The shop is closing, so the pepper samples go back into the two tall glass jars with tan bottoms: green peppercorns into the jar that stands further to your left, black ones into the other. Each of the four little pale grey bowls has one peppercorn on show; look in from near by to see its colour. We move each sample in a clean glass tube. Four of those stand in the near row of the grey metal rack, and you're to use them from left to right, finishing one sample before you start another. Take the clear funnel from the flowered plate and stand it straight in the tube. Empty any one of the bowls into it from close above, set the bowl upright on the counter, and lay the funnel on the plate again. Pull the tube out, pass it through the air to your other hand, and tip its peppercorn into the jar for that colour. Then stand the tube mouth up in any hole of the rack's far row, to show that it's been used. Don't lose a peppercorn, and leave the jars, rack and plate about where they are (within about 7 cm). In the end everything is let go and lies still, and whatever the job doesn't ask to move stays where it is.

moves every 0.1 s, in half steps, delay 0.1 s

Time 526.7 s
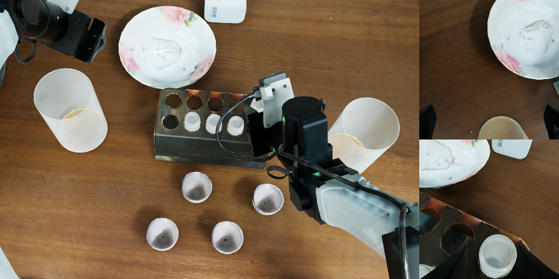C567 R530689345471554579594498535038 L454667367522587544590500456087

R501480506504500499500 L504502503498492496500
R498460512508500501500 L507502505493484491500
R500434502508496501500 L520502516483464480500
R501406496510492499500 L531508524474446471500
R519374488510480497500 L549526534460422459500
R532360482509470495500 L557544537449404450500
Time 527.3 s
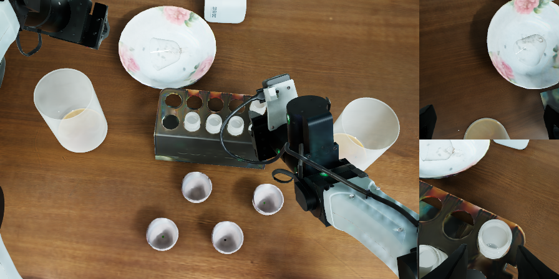C567 R532687341472560575593499536038 L457663369523588542595489472087

R559360474510462497505 L561550538445388447500
R575364470510454501505 L563550534444378445500
R591380470517454506506 L562552528445372447500
R595388474526454513500 L562556524443368447500
R584404477534460516500 L557568517441368449500
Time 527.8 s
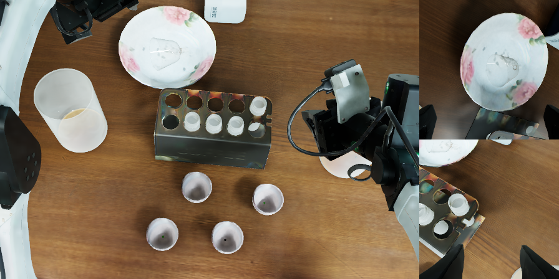C567 R555669333463566565589505546045 L468668376526591531582462543087

R572414483541464517500 L554580511441368451500
R543434490534470514500 L545588504442374455496
R524444497530476510500 L543590503444378457500
R502452504525482503500 L532592496449398464500
R497462506518488500500 L524600485448414470500
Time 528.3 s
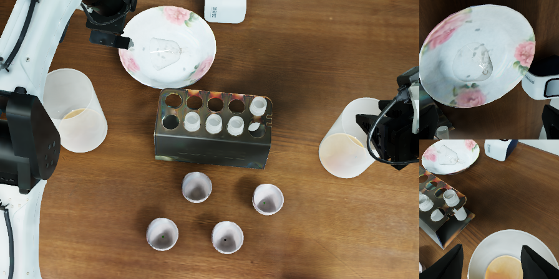C567 R570661329450554567583509555046 L477676380532590528515466593084

R495470507514490498500 L518590482459442481500
R497472506512494498500 L514578482468462490500
R497474506510494499500 L510566483475480495500
R497474506508496499500 L508558485482490498500
R499474506508496499500 L506556487484494500500
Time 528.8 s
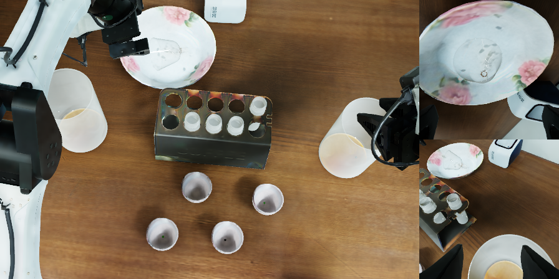C567 R570659329447551568581507558046 L478681379534590526482479596084

R499480504508496499500 L506558487484496502500
R498488502 L504556485486498502500
R498494500 L504556485486500502500
L504550487488500502500
L503530492492500501500
